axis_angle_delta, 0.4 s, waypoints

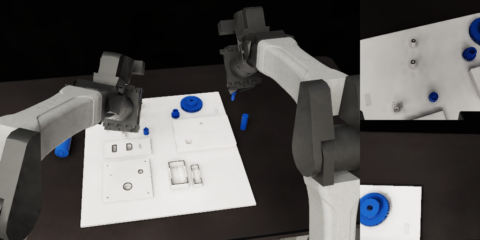R 531 -237 117, 66 2 -75, 2 -100 0, 10. L 475 32 80, 63 -21 -75, -30 -95 2, 26. Camera -121 10 706, 69 -12 -71, -16 -99 0

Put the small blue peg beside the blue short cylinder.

right position: -2.2 -6.2 -0.7; rotation: 0.01 0.15 -0.99 6.5; gripper: 0.0
left position: -0.3 -2.3 -0.3; rotation: 0.71 0.69 -0.14 2.1; gripper: 2.6
